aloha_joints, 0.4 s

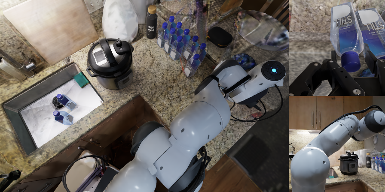R joints -13 49 -15 -65 19 138 -9, 807 -333 324, 41 -17 -89, 38 92 0, 52. Camera 235 -37 1068, 35 18 -92, 45 -89 0
[-0.220, 0.848, -0.269, -1.143, 0.324, 2.406, -0.150, 0.61]

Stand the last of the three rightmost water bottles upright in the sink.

[-0.227, 0.868, -0.263, -1.117, 0.329, 2.429, -0.161, 0.61]
